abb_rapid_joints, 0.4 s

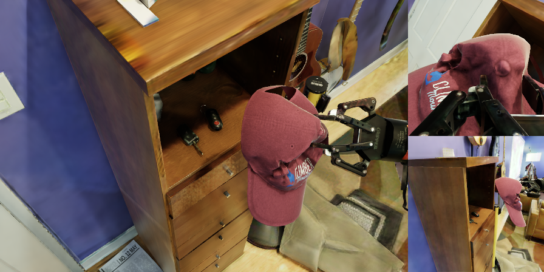R joints -5 -36 -35 -142 75 101 34, 436 -78 226, 63 78 1, 64 -53 55, 41. Camera 220 293 764, 48 -30 -83, -53 -85 1
MoveAbsJ [-5.3,-36.2,-34.5,-142.5,74.8,101.0,33.8], vmax, fine, tool0;
g_MoveTo 41.5;

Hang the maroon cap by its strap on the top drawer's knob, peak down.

MoveAbsJ [-3.8,-32.6,-38.3,-148.7,75.6,100.2,22.5], vmax, fine, tool0;
g_MoveTo 1.4;
